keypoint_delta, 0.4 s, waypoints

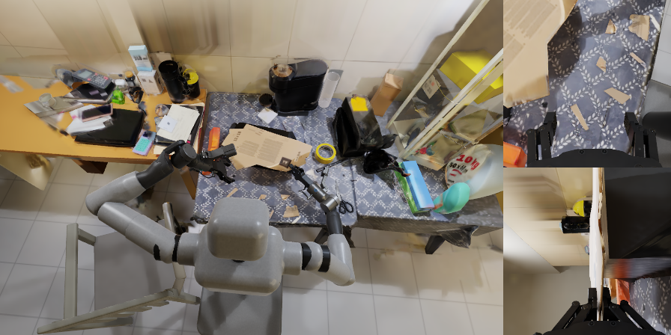R 210 1201 644, -66 -3 75, -3 100 2, 5. L -76 1057 534, 59 79 16, 26 0 -96, 72. Camera 1336, 1 88 47, 100 -1 0

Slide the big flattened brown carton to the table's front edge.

R550500522483506483484496483 L500500500500500501500500501
